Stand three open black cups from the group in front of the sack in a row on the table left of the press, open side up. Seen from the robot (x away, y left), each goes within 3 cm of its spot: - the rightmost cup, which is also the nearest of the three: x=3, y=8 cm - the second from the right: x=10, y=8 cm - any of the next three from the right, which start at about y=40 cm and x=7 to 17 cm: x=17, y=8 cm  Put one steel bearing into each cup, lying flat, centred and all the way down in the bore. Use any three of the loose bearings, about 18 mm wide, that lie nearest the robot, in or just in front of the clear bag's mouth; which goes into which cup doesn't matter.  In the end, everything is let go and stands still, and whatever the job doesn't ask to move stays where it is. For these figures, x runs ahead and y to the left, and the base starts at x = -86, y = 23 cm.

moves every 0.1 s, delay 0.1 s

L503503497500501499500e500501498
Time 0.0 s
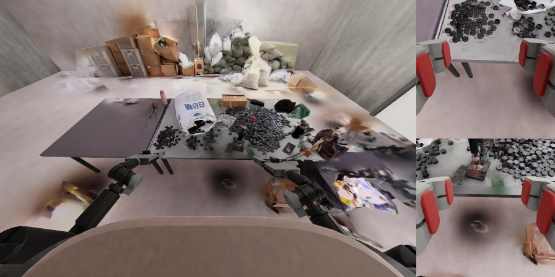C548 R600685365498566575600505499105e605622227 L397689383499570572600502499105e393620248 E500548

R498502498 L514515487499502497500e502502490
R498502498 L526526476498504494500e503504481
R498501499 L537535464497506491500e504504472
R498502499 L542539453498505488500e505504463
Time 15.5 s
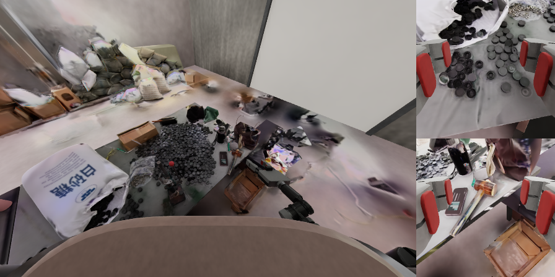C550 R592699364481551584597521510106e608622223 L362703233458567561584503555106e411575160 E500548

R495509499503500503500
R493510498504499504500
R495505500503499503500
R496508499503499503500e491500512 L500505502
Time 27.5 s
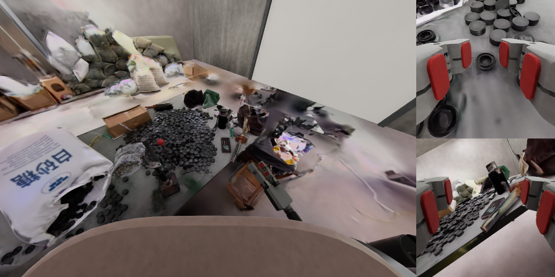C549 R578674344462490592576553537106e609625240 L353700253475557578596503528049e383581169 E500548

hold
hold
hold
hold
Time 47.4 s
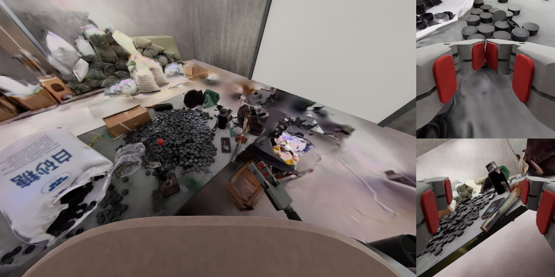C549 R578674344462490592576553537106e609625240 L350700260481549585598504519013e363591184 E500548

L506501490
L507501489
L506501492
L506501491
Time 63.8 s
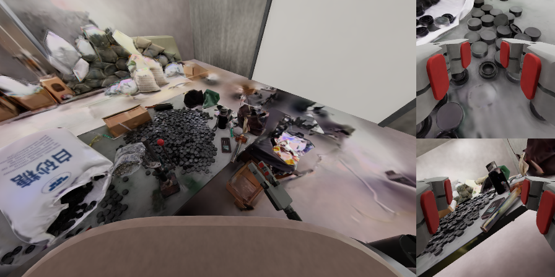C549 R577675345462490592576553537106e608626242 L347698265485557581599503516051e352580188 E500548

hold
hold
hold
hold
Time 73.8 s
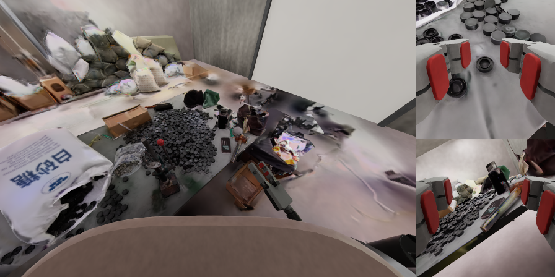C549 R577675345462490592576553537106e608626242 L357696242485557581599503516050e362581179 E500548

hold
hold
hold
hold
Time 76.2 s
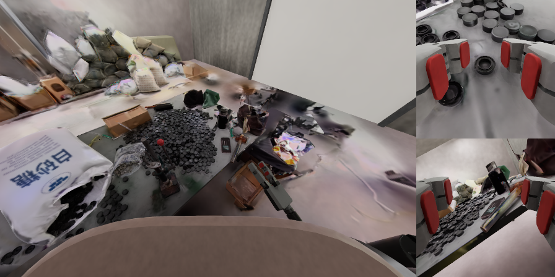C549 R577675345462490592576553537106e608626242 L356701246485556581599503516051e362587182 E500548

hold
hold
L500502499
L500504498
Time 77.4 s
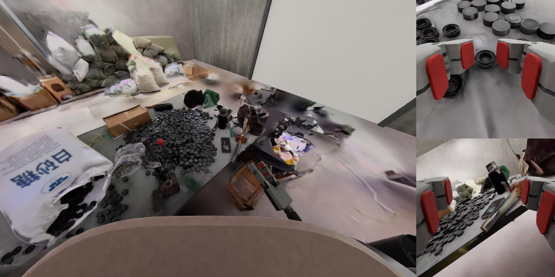C549 R577675345462490592576553537106e608626242 L356704244485557581599503516031e363588182 E500548

hold
L501501501
L500496500
L500491500
L500489500
L500487499
L500487499
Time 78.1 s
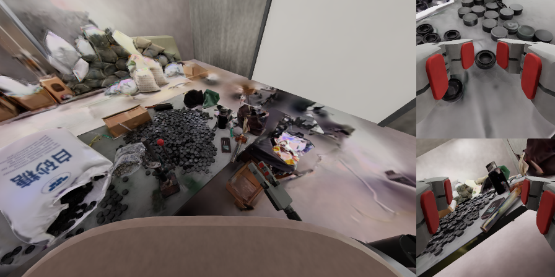C549 R577675345462490592576553537106e608626242 L357700245485557581599503517031e362585181 E500548

L500487500
L500487499
L500486499
L500487499
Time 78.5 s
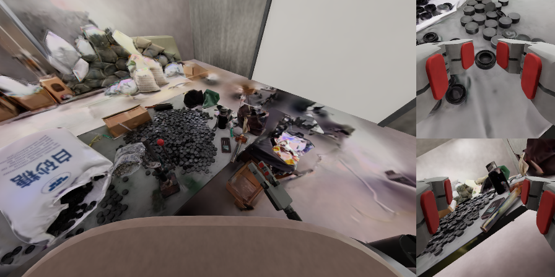C549 R577675345462490592576553537106e608626242 L356694244485557581599503517031e359579180 E500548

L500487499
L501487499
L501493500
hold
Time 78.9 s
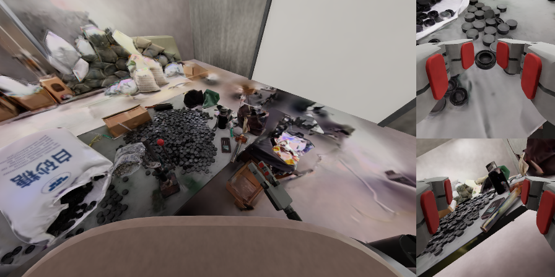C549 R577675345462490592576553537106e608626242 L357689244485557581599503516031e358574180 E500548

hold
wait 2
L500502502e500502500
L503504507500499502500e502506500
L506506516501497503500e504512500
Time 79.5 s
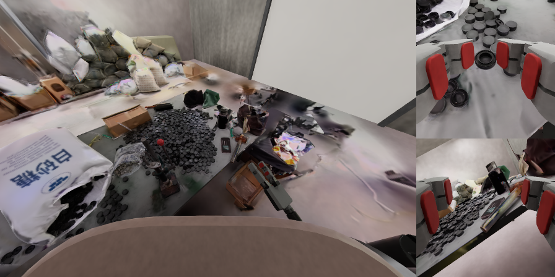C549 R577675345462490592576553537106e608626242 L357688245484557581599504516031e358575180 E500548

L511509523502496503500e506519501
L515510529502496503500e508523502
L520512534501496503500e509526504
L526513539501496502500e510530506
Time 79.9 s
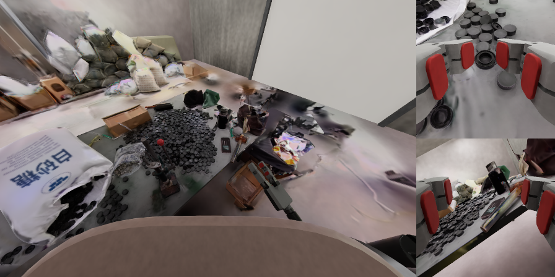C549 R577675345462490592576553537106e608626242 L362692255477554581597510521031e360582181 E500548

L533512543500496500500e511531509
L538508545e511530511
L544505547500499497500e512530512
L547502546500501496500e511528514
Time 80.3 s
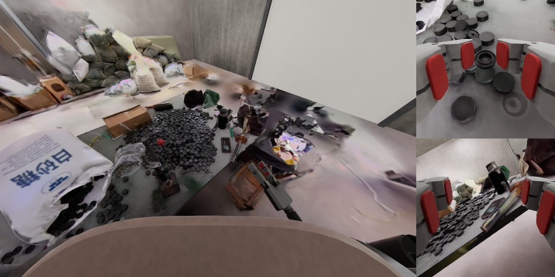C549 R577675345462490592576553537106e608626242 L376697273473555579596511525031e365595185 E500548

L547497544500502496500e510525515
L544494540500503496500e509521514
L539492534500503495500e508517512
L530492525500503496500e505512509
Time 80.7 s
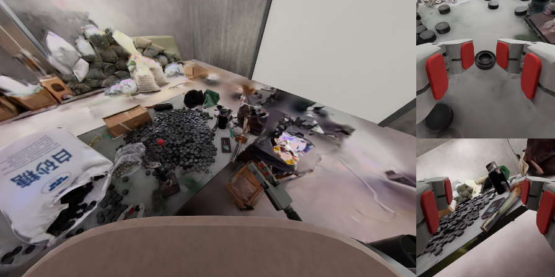C549 R577675345462490592576553537106e608626242 L395696290479557580598506521031e369605190 E500548

L518495515e504508506
L507498506e502504503
hold
hold
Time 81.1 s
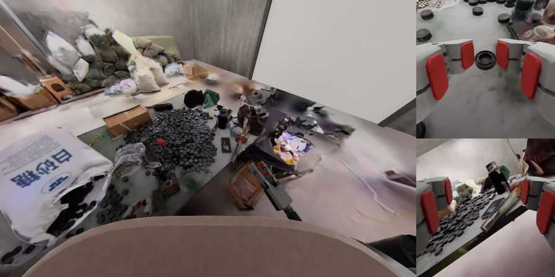C549 R577675345462490592576553537106e608626242 L402694295483557580598504519031e370608193 E500548

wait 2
L500506500
L500512500
L500511500
L499510501
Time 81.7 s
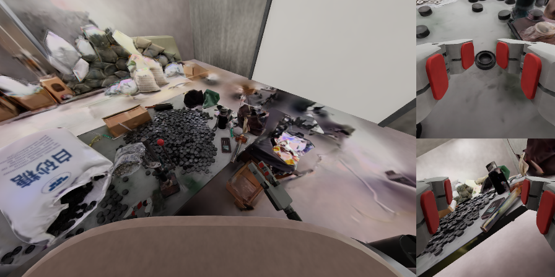C549 R577675345462490592576553537106e608626242 L402696295483558580598503519031e371608193 E500548

L500513500e508502497
L500509500e508500495
L498505501
L499505500
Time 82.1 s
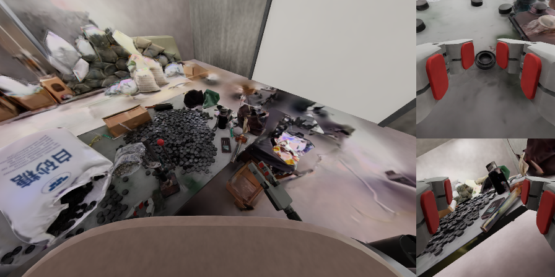C549 R577675345462490592576553537106e608626242 L402701295483558580598503519031e373609193 E500548

L500505499500500500522
L500504500500500500522
L500502500500500500505
hold
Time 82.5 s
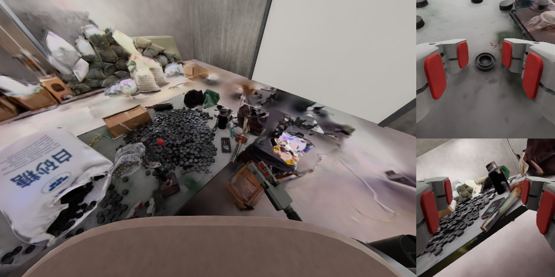C549 R577675345462490592576553537106e608626242 L402702295483558580598504519052e374610193 E500548

L500500501
hold
L500499500e503498495
L500498500e503497494
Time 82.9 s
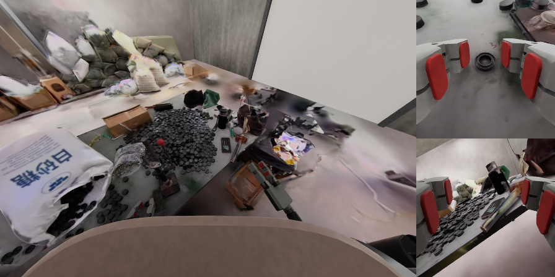C549 R577675345462490592576553537106e608626242 L402702295483558580598503519051e374610193 E500548

L499493499
L500487500
L501486500
L501487500
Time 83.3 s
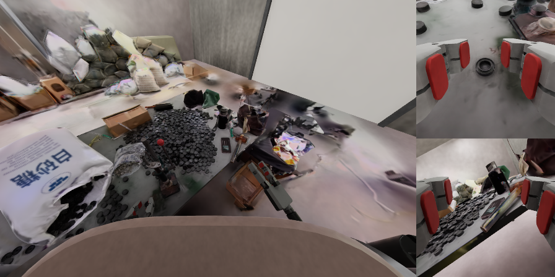C549 R577675345462490592576553537106e608626242 L402698296483557580598503519052e374608191 E500548

L500487500
L500487500
L500487499
L500487500
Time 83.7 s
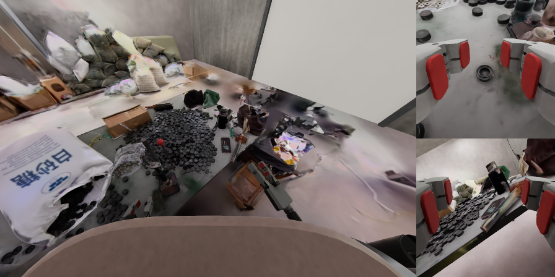C549 R577675345462490592576553537106e608626242 L403693296483557580598503519052e372606189 E500548

L500486500
L500490500
L500496500e503496493
Le504497494
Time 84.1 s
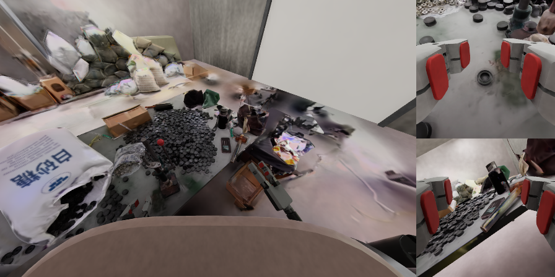C549 R577675345462490592576553537106e608626242 L403688295483558580598503519052e372604188 E500548

hold
hold
hold
hold
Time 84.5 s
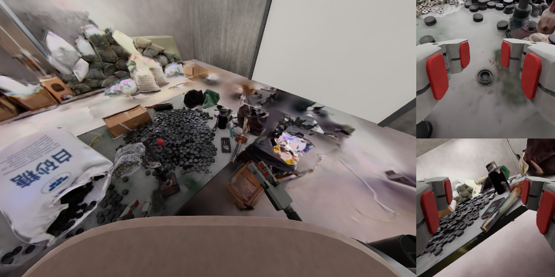C549 R577675345462490592576553537106e608626242 L403688295483558580598503519052e372603187 E500548

hold
hold
hold
hold
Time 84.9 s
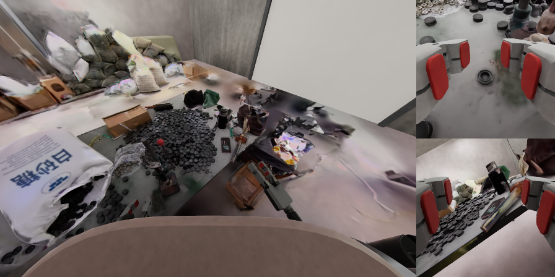C549 R577675345462490592576553537106e608626242 L403688295483558580598503519052e372603187 E500548

hold
hold
hold
hold
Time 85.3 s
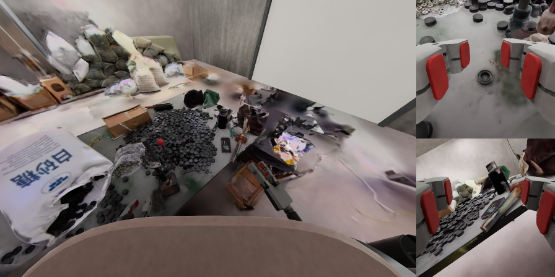C549 R577675345462490592576553537106e608626242 L403688295483558580598503519052e372603187 E500548

hold
hold
L498502498e500499499
L492504495501499500500e498497498
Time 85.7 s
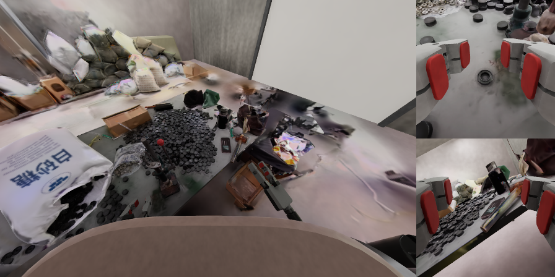C549 R577675345462490592576553537106e608626242 L402688295483558580598503519052e372603186 E500548

L483507490501498500500e496495497
L474511485500497501500e495491495
L468513480500496501500e494489494
L462513476500496502500e492486494
